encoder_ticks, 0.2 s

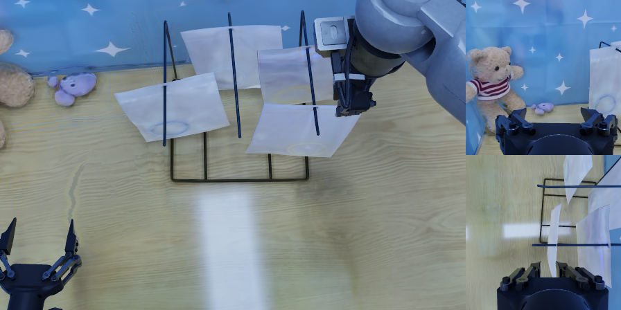R joints 50 34 -77 93 17 -40 -86, 495 -255 336, 4 8 -100, 100 -4 3, 27. L joints 98 -73 -35 -130 -12 18 3, 412 209 218, 94 -16 -28, -17 -99 1, 89. Camera 100 -44 1328, 32 -5 -95, -14 -99 0
2622,2435,1168,3110,2240,1589,1073,27,3168,1212,1652,573,1906,2258,2077,89

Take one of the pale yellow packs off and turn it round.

2626,2476,1150,3077,2239,1587,1069,27,3168,1212,1652,573,1906,2258,2077,89
